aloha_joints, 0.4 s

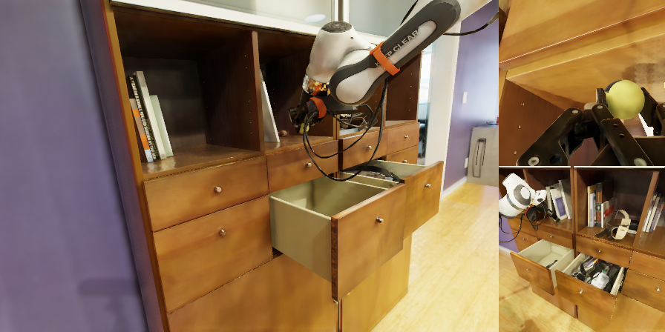R joints -6 3 15 -114 -39 152 53, 703 88 400, 65 -17 -74, 24 97 -1, 37. Camera -10 614 474, 90 -39 -22, -41 -91 -8
[-0.096, 0.056, 0.263, -1.997, -0.672, 2.658, 0.919, 0.41]

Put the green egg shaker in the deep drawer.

[-0.095, 0.010, 0.265, -2.024, -0.639, 2.647, 0.898, 0.00]
